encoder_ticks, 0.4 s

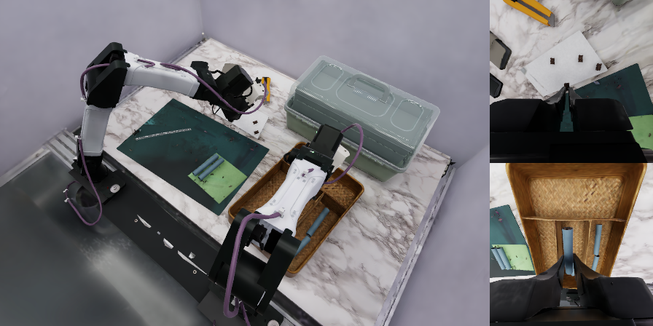R joints 7 85 63 -42 1 12, 318 -260 122, 42 5 -91, -8 -99 -9, 17. L joints -33 120 89 -24 -15 1, 449 79 71, 61 -7 -79, -40 -89 -23, 5. Camera -58 -349 831, 41 32 -85, 62 -79 0
2123,3020,2759,1572,2057,2186,17,1677,3418,3063,1780,1875,2060,5

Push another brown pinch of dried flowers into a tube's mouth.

2116,2977,2749,1657,1869,2071,10,1672,3346,3099,1640,1856,2323,0
